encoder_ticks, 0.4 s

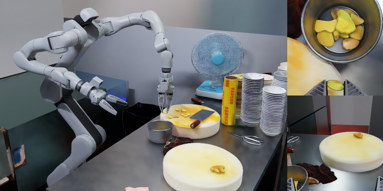R joints -128 5 8 -163 5 -17 6, 335 -255 238, 93 1 -38, 0 -100 -3, 119. L joints -58 18 126 -90 -80 49 -25, 500 34 134, 3 -12 -99, -98 -18 -1, 24. Camera 992 -1659 875, -33 88 -34, 94 35 0
588,2100,2134,193,2109,1853,2121,119,1390,2254,3486,1022,1135,2605,1765,24

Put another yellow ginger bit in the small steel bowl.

588,2100,2134,193,2109,1853,2121,119,1485,2084,3424,1218,1105,2608,1771,0
